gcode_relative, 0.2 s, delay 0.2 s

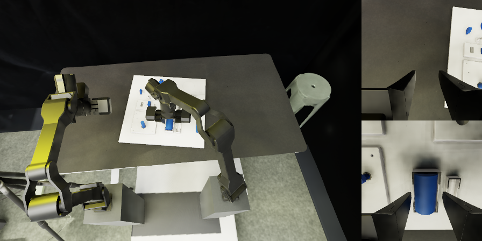R 311 -29 43, 0 -1 -100, -14 -99 1, 43. L 336 269 174, 55 0 -84, 0 -100 -1, 32. Camera -115 -49 865, 47 -3 -88, -8 -100 0

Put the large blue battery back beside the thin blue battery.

T1 G91 G1 X0.3 Y0.0 Z-1.3 A0.0 B0.0 C0.0 S43.7
T2 G91 G1 X-1.3 Y2.7 Z2.6 A0.0 B0.0 C0.0 S31.7
